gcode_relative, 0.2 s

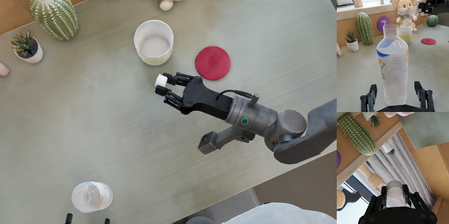R 366 -36 208, 71 70 0, -61 62 50, 30. L 181 219 116, 84 -50 -18, -51 -86 0, 72. Camera 173 40 1038, 16 -7 -98, -40 -92 0

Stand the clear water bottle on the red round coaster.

T1 G91 G1 X-0.1 Y-0.4 Z0.1 A0.0 B0.0 C0.0 S0.0
T2 G91 G1 X11.1 Y-7.3 Z-2.0
